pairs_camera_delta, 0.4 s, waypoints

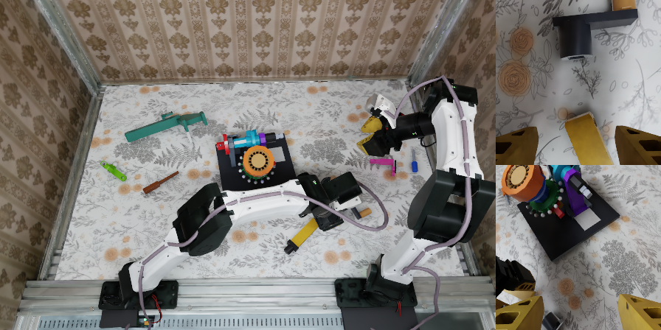R 291 -70 876, -70 15 70, 39 -74 55, 50. L 219 126 970, 33 23 92, 36 86 -35, 51. Camera 965, -2 -50 -87

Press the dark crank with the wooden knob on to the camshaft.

R: position x=-4 y=-15 z=-3 rotation rx=+4.1 ry=-5.1 rz=+0.3 grip=-1 | L: position x=+32 y=-13 z=-2 rotation rx=+0.7 ry=+4.8 rz=-6.5 grip=-1
